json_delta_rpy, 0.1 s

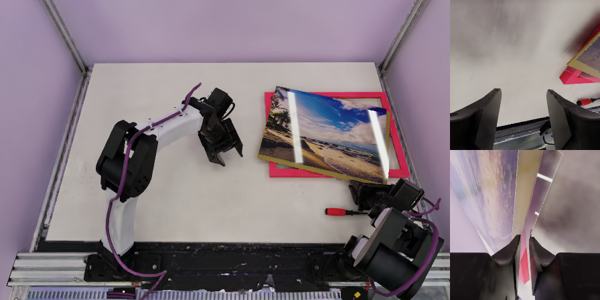R 242 -366 32, 75 -5 -66, -66 6 -75, 10. L 323 11 66, 12 -32 -94, 34 -88 34, 57. Camera -178 16 968, 50 1 -86, 0 -100 -1

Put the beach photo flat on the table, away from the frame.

{"right": {"position": {"x": -0.2, "y": -0.4, "z": 3.1}, "rotation": {"roll": 0.1, "pitch": -0.9, "yaw": -0.1}, "grip": 0.00}, "left": {"grip": 0.65}}
